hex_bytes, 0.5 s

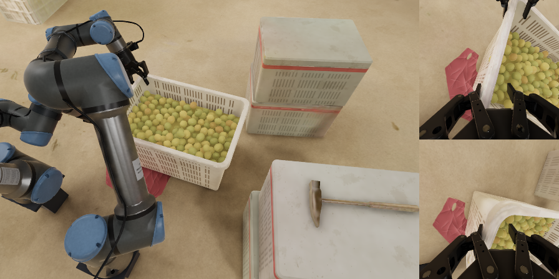R -307 794 859, 38 88 -27, 92 -40 0, 57. L -383 788 647, 36 86 36, 92 -39 0, 57. Camera 1073, 0 82 57, 100 0 0

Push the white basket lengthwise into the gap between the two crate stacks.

7F781E7FE8008008005B37FE8257F58008008005BB
